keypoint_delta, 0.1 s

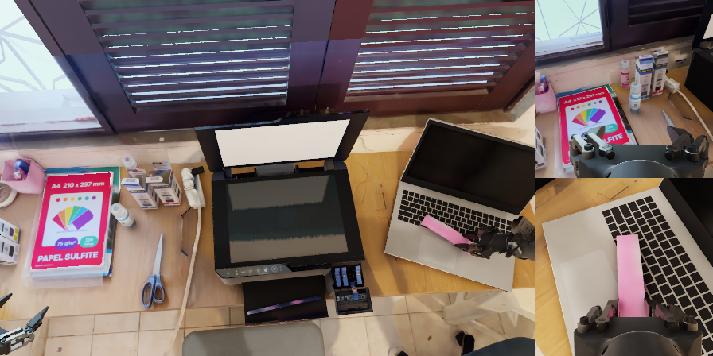R 561 1175 332, -38 88 29, 63 2 78, 36. L -513 919 125, 26 58 77, 95 -1 -31, 89. Camera 1203, 0 91 41, 100 0 0

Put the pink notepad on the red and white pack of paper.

R497477499508500511492500492
